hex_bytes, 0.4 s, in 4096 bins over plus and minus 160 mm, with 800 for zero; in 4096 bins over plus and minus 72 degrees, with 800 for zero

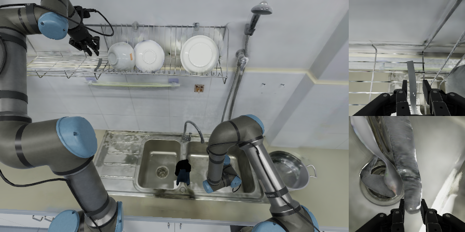R 309 1308 516, 2 100 -5, 35 -5 -94, 31. L -388 429 791, 7 93 37, 100 -7 -2, 31. Camera 1162, 0 75 67, 100 0 0

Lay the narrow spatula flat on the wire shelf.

7FB82E3B380D7FB7F7FE74EA7C559D7DC7D0801996
